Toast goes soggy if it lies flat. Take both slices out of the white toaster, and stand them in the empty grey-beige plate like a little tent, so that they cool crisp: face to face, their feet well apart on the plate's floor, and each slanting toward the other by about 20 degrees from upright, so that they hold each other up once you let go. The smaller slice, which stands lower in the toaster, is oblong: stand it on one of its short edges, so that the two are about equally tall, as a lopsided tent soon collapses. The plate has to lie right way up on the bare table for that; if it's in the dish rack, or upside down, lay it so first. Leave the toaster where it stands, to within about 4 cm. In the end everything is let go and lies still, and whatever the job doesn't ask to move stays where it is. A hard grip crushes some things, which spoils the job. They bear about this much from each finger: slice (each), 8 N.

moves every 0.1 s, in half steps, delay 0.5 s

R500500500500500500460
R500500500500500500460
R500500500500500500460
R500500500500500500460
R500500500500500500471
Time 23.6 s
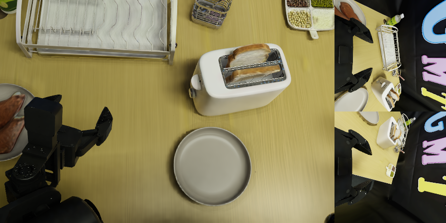C573 R664672315466558574591499542093e633665212 L473672307520558579597500476093e485662189

R500500500500500500482
R500500500500500500493
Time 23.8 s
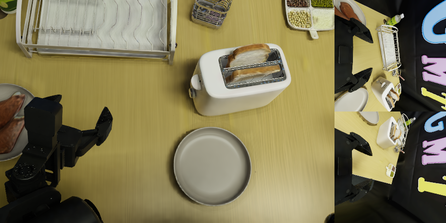C573 R664672315466558574591499542079e633665212 L473672307520558579597500476093e485662189

hold
hold
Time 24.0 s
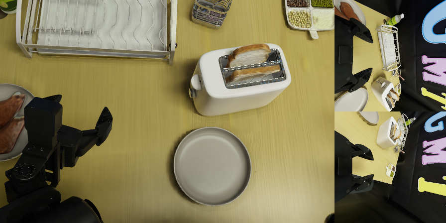C573 R664672315466558574591499542045e633665212 L473672307520558579597500476093e485662189

hold
hold
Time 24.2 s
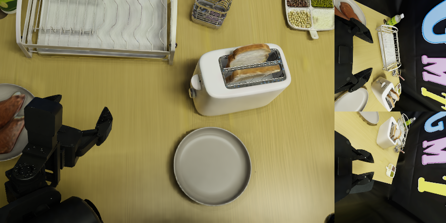C573 R664672315466558574591499542029e633665212 L473672307520558579597500476093e485662189

hold
hold
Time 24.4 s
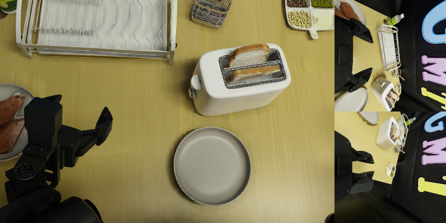C573 R664672315466558574591499542028e633665212 L473672307520558579597500476093e485662189

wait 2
R494500506500498500500e500500504
R473500522502490502500e503500514
R443498545504480506500e506500528
R414494563508470508500e508498542
R388490576509460511500e509496557
R365488583509454511500e512492569
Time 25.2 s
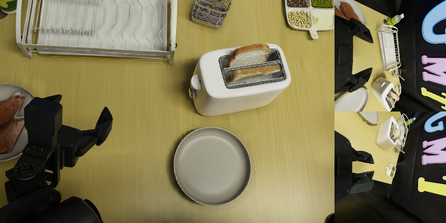C573 R664672315466558574591499542028e633665213 L473672307520558579597500476093e485662189

R349482580509448511500e514486577
R338480571508444508500e513482583
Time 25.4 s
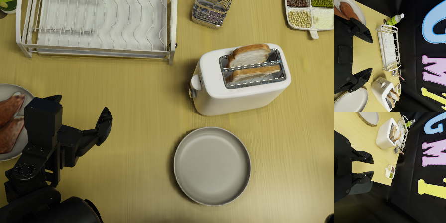C573 R659672319460557572588500548028e633665215 L473672307520558579597500476093e485662189

R333480557508442506500e515474587
R333480543506440504500e515468587
